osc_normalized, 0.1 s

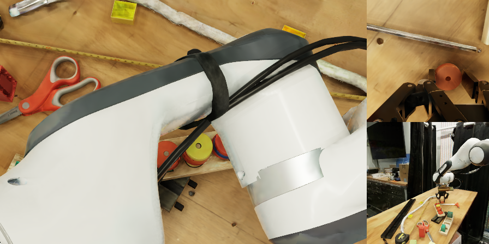R 651 -205 16, 0 1 -100, 63 77 1, 35. Camera 461 -134 677, 20 17 -96, 64 -76 0

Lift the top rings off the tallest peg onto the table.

[-0.010, 0.002, 0.003, 0.001, 0.005, -0.002, 0.37]
